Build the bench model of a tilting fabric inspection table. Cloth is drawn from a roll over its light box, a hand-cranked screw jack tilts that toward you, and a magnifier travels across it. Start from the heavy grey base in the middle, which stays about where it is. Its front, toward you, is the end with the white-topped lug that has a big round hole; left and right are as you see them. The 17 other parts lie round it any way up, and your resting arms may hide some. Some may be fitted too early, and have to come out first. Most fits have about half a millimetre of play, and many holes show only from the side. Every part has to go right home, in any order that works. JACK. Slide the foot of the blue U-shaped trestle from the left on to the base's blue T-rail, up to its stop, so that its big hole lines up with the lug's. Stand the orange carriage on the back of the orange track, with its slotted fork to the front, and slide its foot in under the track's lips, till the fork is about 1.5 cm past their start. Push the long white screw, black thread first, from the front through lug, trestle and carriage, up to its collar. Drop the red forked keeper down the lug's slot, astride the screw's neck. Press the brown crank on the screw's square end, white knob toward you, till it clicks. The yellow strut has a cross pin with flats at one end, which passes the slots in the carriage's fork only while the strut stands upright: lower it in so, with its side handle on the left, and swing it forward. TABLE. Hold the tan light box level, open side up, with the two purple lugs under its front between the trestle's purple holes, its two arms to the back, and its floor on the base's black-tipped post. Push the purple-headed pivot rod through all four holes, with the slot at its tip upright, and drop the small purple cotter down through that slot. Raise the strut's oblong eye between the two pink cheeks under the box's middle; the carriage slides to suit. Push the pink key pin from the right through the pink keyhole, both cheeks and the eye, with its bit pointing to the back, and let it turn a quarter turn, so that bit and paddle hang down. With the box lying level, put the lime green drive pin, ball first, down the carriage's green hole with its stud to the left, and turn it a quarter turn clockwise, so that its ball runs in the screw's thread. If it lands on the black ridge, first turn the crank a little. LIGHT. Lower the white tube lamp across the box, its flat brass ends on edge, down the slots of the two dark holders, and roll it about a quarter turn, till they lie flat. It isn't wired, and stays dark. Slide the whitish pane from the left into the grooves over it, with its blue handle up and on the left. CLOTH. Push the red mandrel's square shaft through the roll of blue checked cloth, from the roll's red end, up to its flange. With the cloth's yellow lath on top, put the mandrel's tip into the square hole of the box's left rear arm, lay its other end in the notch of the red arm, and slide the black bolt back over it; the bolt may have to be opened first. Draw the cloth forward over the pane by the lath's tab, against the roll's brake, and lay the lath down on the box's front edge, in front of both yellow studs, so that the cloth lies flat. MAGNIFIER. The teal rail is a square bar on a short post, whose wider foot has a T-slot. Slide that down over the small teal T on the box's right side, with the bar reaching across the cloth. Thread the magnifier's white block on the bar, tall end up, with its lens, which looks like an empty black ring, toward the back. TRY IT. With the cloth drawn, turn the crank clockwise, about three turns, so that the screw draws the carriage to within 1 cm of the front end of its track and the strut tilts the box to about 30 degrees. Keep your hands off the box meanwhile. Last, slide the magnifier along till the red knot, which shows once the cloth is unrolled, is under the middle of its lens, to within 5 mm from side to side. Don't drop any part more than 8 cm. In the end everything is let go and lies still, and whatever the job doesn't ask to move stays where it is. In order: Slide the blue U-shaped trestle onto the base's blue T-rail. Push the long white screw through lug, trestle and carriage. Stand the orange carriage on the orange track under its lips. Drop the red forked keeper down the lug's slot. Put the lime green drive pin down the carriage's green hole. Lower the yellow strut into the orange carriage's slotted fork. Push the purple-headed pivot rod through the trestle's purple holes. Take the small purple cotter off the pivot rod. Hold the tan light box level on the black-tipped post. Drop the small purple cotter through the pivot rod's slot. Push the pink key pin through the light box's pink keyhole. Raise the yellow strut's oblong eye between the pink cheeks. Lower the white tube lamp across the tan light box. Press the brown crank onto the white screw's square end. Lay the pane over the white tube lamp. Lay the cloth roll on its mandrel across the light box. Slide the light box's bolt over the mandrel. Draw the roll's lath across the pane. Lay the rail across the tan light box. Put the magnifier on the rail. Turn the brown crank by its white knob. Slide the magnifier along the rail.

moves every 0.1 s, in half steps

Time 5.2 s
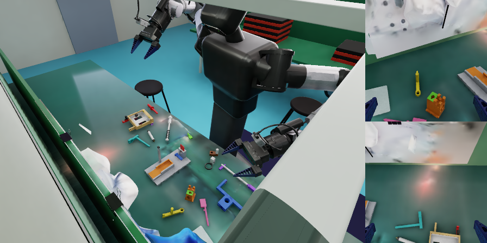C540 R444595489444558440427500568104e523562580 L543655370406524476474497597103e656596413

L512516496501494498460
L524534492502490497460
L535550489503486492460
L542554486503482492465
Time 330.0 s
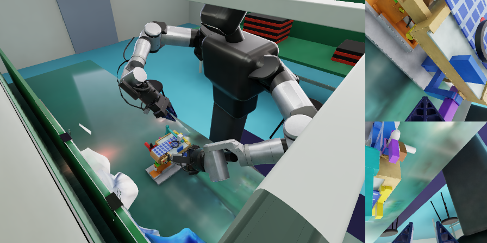C540 R493660443558581498529482594025e463577502 L504682398463571560505437577000e585600352

R524518511509536494500e492514554 L493538496519474481500
R523518512511536493500e493516552 L495538497518474483500
R522516507509536494500 L496536500518476483500
R519518507509534494500 L497536501519476481500
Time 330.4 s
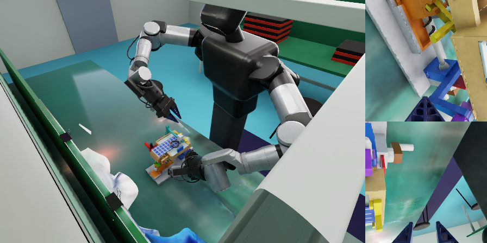C540 R497663444560579487552474581025e462579512 L502689398460567563483427567000e583606354

R517520511510534492500 L498534503519474481500
R517520511510536492500 L498536506519474481500
R515520510510536492500 L496538510519476481500
R515520510509536489500e503518544 L496542510519476481500
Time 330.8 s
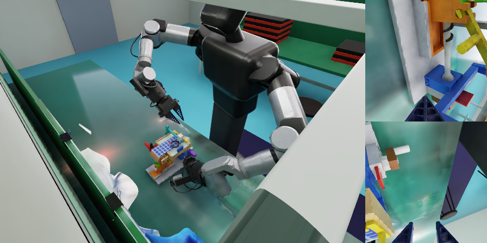C540 R500667445559577476570465562025e462579520 L501696399457563564461423550000e582613357

R514520509511536490500e504522545 L496544514521476482500
R513520506510536492500 L494548517521476482500
R511516505507530493500 L481546530513484487500
R508518510507526493500 L470544540506492494500
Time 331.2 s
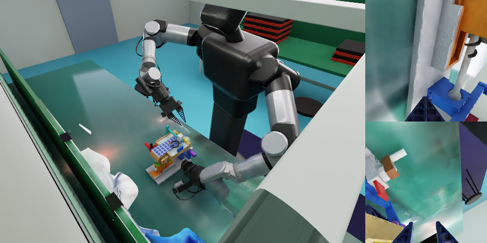C540 R502671446557575467581457541025e463582528 L498706405454560565447423535000e578621362

R506516506507524493500 L464538541504496498500
R506520506508528491500 L480520520
R507522504508534491500e507516530 L492504502
R510526506511536490500e507518533 L498500496
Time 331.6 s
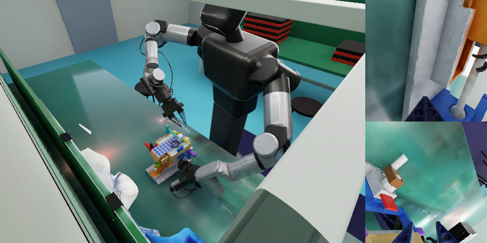C540 R503675447553574459585450519025e464583532 L495710409454560566446423533000e575625365

R511524505508534491500
R510526504508534491500
R508528505509536489500
R510530504508536491500
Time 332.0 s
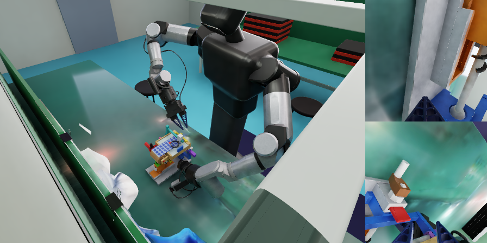C540 R504680447545573449582444493025e465585534 L495710409454560565446423533000e575625365

R510532504508536491500
R513536501508534491500e494508480
R512538500508534491500e495516478
R513540499506534490500
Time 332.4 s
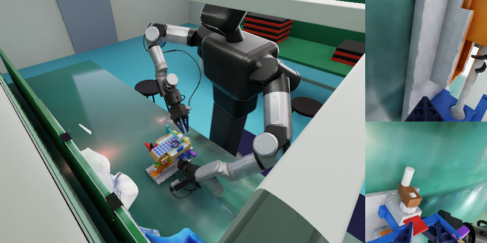C540 R505688446536573442573439469025e464587531 L495710409454560565446423533000e575625365

R511546498508536491500
R515548495508536488500
R514546492505534489500
R508530495503520495500
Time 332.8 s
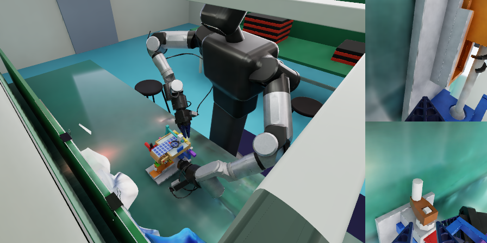C540 R508696445526573437559436450025e465598530 L495710409454560565446423533000e575625365

R506524494502512497500e511540512
R503526488502510497500e515542514
R505524489502510497500
R502518489501508498500
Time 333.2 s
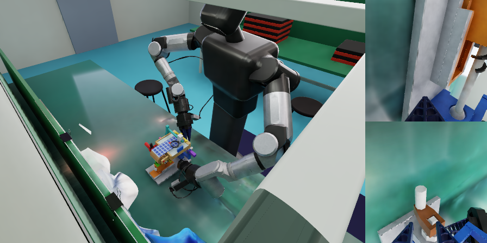C540 R509701443523574437554436445025e467605531 L495710409454560565446423533000e575625365

R503516492
R502514494501504498500
R500512496e509518508
R500510496500504500500e509518508
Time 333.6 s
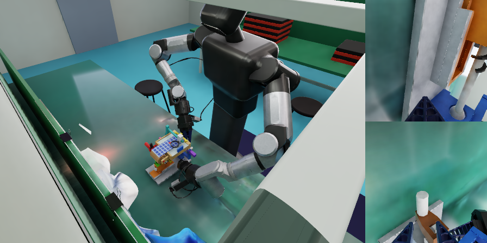C540 R509703442523574437552436444025e468608531 L495710409454560565446423533000e575625365

R500510496501506498500
R500510496
R499508497500502500500
R500506500
